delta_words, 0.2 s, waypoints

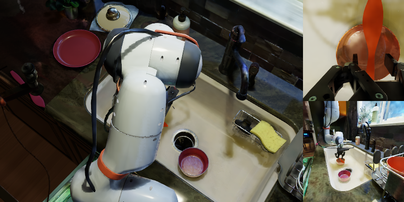R -27 1251 655, -5 100 3, -46 1 -89, 50. Camera 1098, 0 87 50, 100 0 0

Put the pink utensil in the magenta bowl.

R up 9 tipaway 0 close 1
